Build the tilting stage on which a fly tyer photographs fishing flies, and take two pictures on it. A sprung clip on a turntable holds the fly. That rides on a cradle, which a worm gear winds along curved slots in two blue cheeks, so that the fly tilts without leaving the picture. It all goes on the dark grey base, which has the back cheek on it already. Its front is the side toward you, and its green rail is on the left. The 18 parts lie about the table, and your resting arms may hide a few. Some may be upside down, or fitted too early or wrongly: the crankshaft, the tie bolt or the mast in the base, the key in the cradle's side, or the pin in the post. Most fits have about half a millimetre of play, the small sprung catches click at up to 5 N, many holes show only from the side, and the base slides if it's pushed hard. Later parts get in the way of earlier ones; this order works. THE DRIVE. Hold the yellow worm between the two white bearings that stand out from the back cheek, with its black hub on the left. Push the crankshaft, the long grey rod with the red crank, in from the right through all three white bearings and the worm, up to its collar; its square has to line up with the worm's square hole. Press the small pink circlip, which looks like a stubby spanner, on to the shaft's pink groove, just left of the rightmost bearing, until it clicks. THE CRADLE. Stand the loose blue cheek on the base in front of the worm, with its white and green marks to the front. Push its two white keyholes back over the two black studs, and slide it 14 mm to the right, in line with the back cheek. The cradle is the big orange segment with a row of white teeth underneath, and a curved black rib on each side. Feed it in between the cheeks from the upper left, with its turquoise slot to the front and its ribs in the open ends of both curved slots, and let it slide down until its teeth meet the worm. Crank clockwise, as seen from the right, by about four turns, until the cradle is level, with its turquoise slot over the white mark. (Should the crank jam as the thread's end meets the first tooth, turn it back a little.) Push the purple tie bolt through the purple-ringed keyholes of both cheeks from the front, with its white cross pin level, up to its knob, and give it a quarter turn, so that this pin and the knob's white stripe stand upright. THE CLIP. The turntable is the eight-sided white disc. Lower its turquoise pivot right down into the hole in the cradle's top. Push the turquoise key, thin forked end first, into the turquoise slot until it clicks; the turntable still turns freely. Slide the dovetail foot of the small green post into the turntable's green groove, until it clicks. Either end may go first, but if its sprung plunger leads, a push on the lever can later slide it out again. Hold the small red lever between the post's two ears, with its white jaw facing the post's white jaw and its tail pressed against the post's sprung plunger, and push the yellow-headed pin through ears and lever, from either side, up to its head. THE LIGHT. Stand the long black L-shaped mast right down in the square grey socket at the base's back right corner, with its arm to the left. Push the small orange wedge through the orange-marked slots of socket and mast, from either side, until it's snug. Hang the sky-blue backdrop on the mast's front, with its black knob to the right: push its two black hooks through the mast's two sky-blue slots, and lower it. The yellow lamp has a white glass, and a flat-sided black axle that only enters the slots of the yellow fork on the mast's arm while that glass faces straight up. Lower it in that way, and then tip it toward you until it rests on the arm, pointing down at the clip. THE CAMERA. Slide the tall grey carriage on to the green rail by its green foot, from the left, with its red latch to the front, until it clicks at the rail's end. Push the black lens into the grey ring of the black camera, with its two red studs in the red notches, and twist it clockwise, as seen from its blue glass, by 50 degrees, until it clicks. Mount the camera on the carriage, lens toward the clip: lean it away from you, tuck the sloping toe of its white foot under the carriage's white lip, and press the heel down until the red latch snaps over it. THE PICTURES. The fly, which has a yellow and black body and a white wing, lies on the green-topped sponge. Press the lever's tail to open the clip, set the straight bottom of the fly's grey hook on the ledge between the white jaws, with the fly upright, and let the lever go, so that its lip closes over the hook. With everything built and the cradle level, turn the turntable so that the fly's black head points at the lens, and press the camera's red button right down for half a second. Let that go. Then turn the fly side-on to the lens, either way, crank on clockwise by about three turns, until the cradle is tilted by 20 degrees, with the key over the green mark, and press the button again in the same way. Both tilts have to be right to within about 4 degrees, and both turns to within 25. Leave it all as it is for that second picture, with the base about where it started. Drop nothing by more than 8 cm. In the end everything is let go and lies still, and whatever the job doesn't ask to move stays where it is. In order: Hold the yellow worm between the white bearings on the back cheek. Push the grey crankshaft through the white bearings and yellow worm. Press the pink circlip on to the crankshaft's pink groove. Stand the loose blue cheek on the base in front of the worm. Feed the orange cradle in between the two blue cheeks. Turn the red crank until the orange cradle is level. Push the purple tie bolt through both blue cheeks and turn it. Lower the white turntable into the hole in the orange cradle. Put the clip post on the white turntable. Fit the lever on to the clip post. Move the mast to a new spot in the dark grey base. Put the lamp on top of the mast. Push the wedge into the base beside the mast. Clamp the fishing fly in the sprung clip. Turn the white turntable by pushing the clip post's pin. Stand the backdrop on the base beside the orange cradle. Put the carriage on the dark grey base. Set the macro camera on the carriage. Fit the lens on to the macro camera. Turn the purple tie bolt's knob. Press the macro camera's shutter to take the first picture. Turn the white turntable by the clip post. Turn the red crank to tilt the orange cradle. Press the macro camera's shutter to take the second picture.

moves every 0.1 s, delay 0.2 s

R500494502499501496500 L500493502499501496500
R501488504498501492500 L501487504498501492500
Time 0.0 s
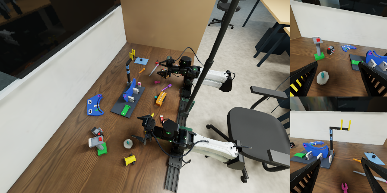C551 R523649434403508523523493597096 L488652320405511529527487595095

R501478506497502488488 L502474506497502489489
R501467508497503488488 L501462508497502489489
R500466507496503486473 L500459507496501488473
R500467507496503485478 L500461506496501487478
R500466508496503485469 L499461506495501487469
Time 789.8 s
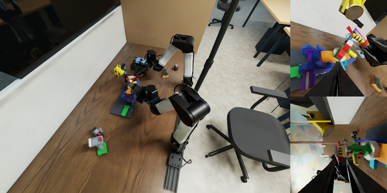C551 R483642407443502418499600503027 L484658390436526573557451567000

R510498512
R511498513
R509497508
R509497506
R509496506
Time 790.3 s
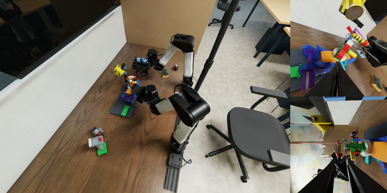C551 R485643411443502418499600503027 L484658390436526573557451567000

R509496508
R508495508
R509495508
R508495506
R506495504
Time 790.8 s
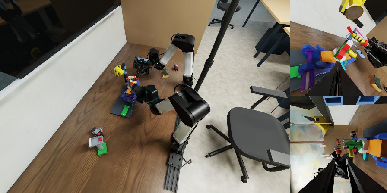C551 R488643414443502418499600503027 L484658390436526573557451567000

R504495501
R504495501
R503495501
R503495501
R503495501
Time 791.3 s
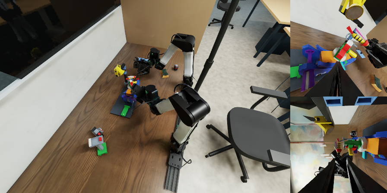C551 R488643414444502417500600502027 L484658390436526573557451567000

R502495501
R501495500
R501496500
R500498500
hold
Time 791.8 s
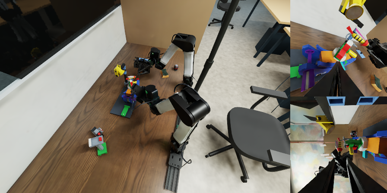C551 R489642415444502417499600503027 L484658390436526573557451567000

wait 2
R499502499500504499500 L505497494
R499505497499507498500 L511494488
R499507496501512497495 L517489480499502501500
R496509497502517495495 L520480477498504502500
R496508495505520496494 L517474484494508502500
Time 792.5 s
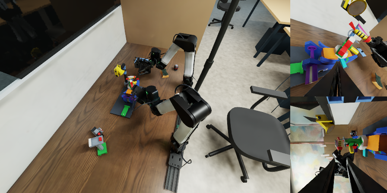C551 R490644415440503420504600501026 L486659387437530572556452568000

R495508496508521497494 L512471493490512503500
R494510498510521496494 L505464508489516504500
R494511500512521495494 L496452518491517505500
R493511501513519495494 L492449525492518505500
R492510501513517496495 L491451527493519504500
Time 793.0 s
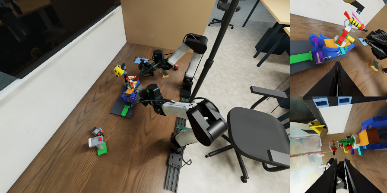C551 R491647412425515435517598503015 L492655384451549572563463568000

R490509501512514497495 L490458528492521503500
R490510500510511496495 L491463527491521501500
R491508501507508497495 L492461527493522500500
R493503502506505500500 L492459527495523500500
R494500501505503501500 L493458525497523499500
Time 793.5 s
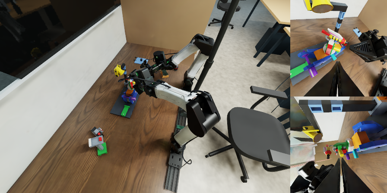C551 R490651411418527449526596510000 L490642394472564572577470556000

R495499499504501501500 L494462522499522499500
R496499497503500501500 L495468517502517500500
R496499497 L496472514503514500500
R496498498 L497476511502512500500
R497498499 L495477510503511500500
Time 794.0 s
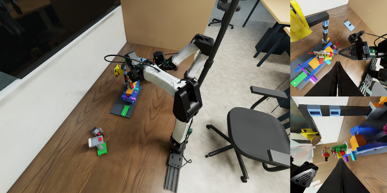C551 R489651412417528452526596512000 L488632402495571570586468539000

R497498499 L495480508503509500500
L494483505503506501500
L495485504503505501500
L495485504503504500500
L494485504503504500500
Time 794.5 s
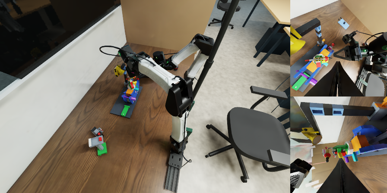C551 R488650412417528452524596514000 L489627405504572570589466530000

R500502500 L493485504502504499500
L494487503502503500500
L493490502503502501500
L494492500503501501500
L495493499503501501500
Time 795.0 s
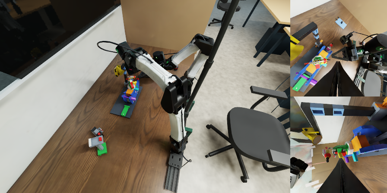C551 R488650412417528452524596514000 L488624407509572569589464526000

L494493499
L494494499
L495495499
L498497500
hold
